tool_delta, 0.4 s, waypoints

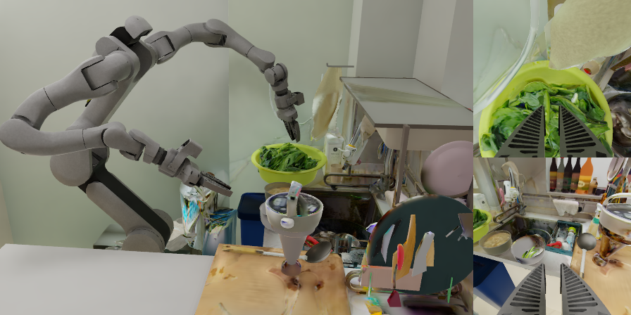R -32 586 1290, 84 53 14, 16 0 -99, 29. L 274 595 1897, 31 93 20, 52 1 -85, 25. Camera 796, 0 34 94, 100 0 0

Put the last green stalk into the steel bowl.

R500500500500500500501 L508491505501500498501
